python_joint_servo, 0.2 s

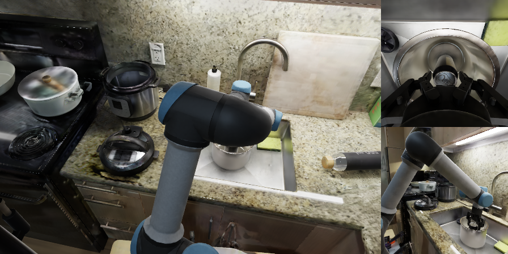R joints -196 -59 96 -117 -93 -16, 598 -47 -55, -18 0 -98, 0 -100 0, 77. Camera -195 -13 849, 68 14 -72, 20 -98 -1
arm.servo_j([-3.426, -1.033, 1.681, -2.049, -1.619, -0.283])
arm.gripper.move(0.077)

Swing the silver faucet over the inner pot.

arm.servo_j([-3.426, -1.053, 1.672, -2.020, -1.620, -0.282])
